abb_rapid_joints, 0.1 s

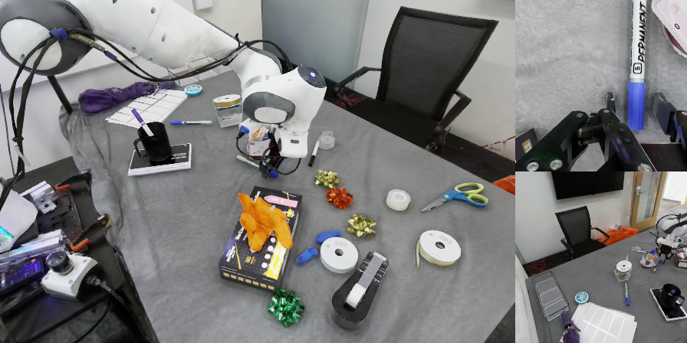R joints -24 59 2 -71 15 118 43, 655 -208 19, -10 32 -94, 97 25 -2, 43. Camera 268 -735 604, 40 63 -67, 81 -58 -5
MoveAbsJ [-23.7,59.5,1.8,-71.4,14.6,117.5,42.9], vmax, fine, tool0;
g_MoveTo 43.4;

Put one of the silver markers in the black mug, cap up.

MoveAbsJ [-23.2,59.1,1.5,-72.6,14.5,119.9,43.4], vmax, fine, tool0;
g_MoveTo 4.1;
